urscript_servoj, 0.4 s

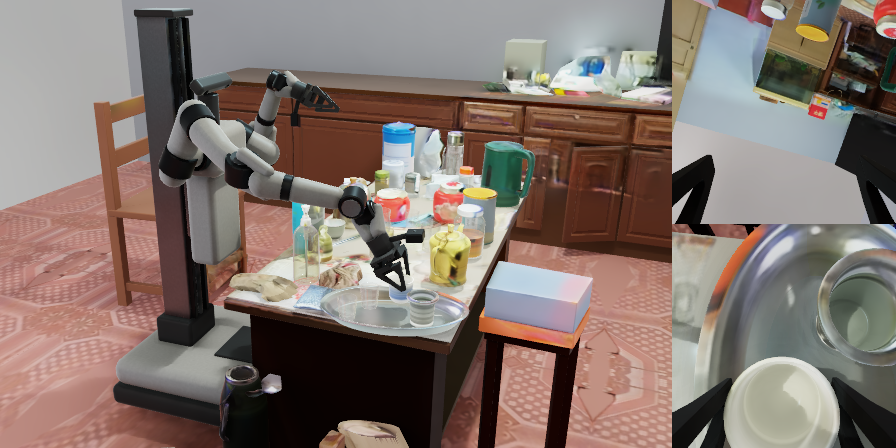R joints -64 27 -53 -52 82 45 12, 638 -226 79, 55 5 -84, 8 -100 -1, 61. L joints 34 66 126 -141 19 -49 -78, 274 255 404, 93 1 -36, -13 94 -31, 89. Camera 1005 -1714 786, -32 88 -34, 94 34 0
servoj([-1.1159, 0.4628, -0.9231, -0.9148, 1.4225, 0.7878, 0.2138]) # right
rq_move(81) # right
servoj([0.5876, 1.1585, 2.2055, -2.4638, 0.3278, -0.8503, -1.3682]) # left
rq_move(3) # left

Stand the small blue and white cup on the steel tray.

servoj([-1.1242, 0.4294, -0.9980, -0.8443, 1.4424, 0.7308, 0.1840]) # right
rq_move(31) # right
